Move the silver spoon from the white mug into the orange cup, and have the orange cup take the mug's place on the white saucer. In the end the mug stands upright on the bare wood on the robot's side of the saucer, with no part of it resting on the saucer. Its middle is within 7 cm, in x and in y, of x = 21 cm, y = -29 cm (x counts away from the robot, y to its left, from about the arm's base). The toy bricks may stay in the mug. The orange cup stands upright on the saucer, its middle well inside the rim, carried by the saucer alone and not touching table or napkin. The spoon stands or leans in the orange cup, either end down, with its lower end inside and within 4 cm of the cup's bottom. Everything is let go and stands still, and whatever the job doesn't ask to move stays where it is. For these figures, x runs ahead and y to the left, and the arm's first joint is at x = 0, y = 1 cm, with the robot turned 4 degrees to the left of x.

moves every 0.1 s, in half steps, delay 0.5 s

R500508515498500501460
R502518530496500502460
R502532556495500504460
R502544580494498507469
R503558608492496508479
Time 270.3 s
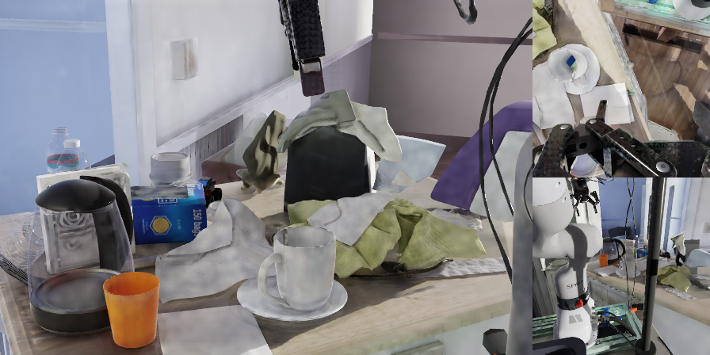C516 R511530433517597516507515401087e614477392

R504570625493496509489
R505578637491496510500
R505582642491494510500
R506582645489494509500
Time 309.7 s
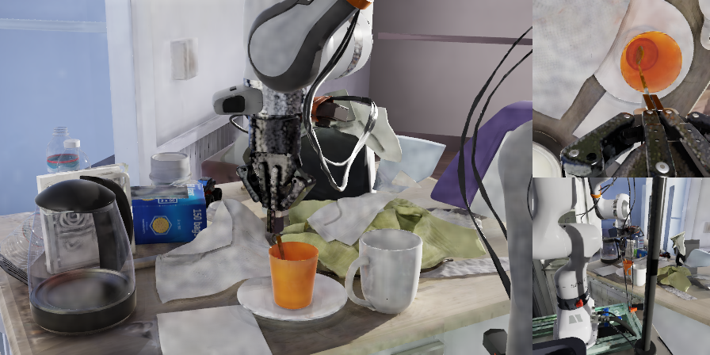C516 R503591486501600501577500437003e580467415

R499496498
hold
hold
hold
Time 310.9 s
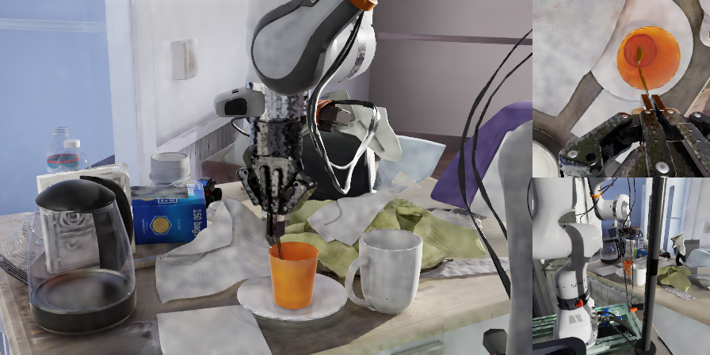C516 R503591484500600500578500437015e581468416

R504412500501500497533
R508396503502500495523
R509392505502502495514
R511410506502504495500
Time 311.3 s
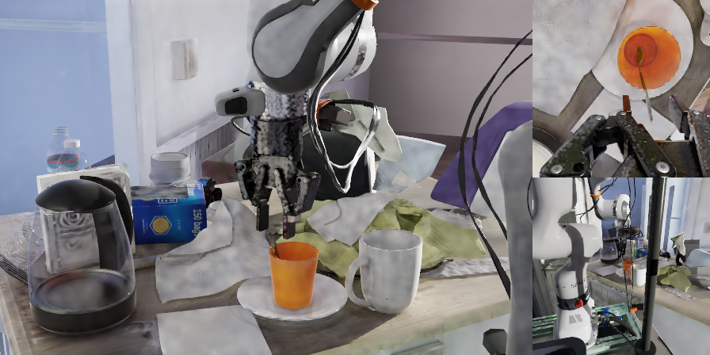C516 R503591484499600500578501437054e583468415

R513428505503506492500
R513454505503506492500
R513474505504506489500
R513486505504504489500
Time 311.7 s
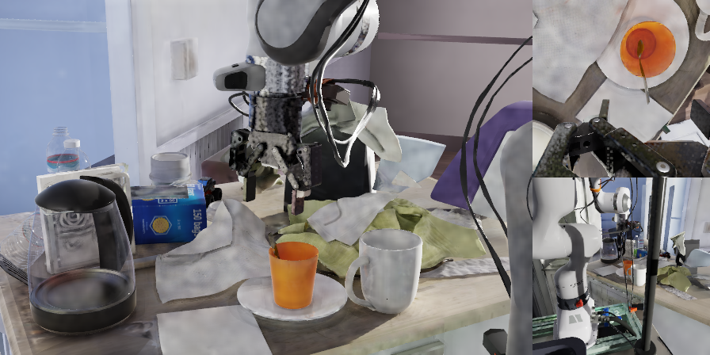C516 R502579484497600499579502438087e589469414

R512490508504504489500
R512490508504504489500
R512490508504506489500
R509492507505504491500
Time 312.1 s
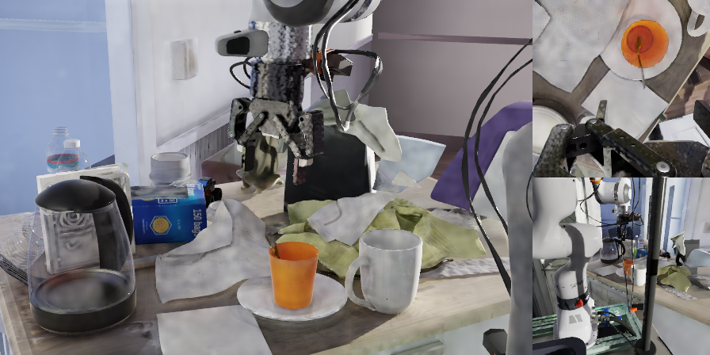C516 R502571484495600498579502438087e594470413

R505494507504504494500
R502498506
R502502504
R502504504
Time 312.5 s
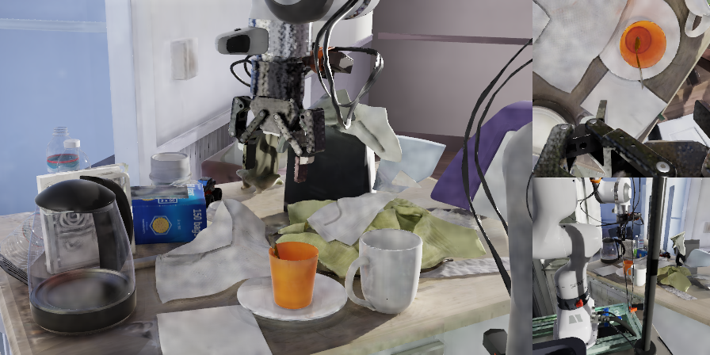C516 R503571484497600499578501438087e595470413

R499504503
hold
hold
hold
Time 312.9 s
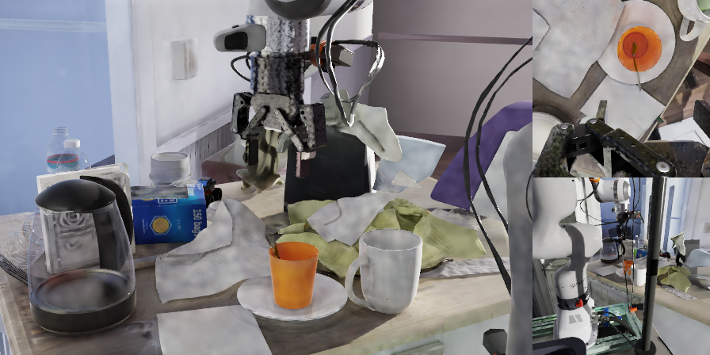C516 R503570484500600500577500436087e594469413

hold
hold
hold
hold
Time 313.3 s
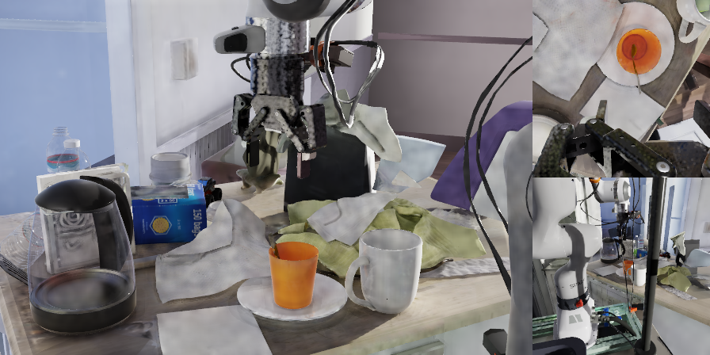C516 R504570485501600500577500436087e593469413

hold
hold
hold
hold
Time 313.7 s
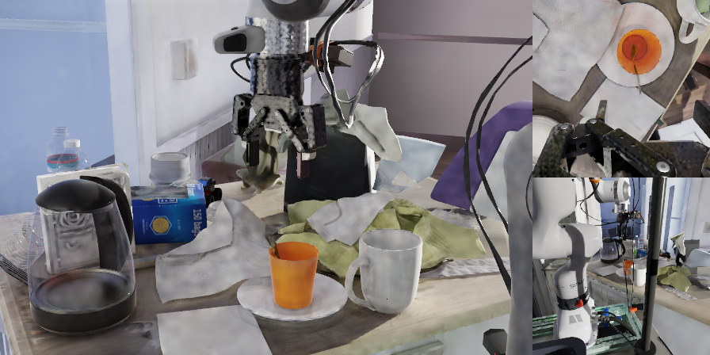C516 R503570485501600501577500436087e593469413

hold
hold
hold
hold
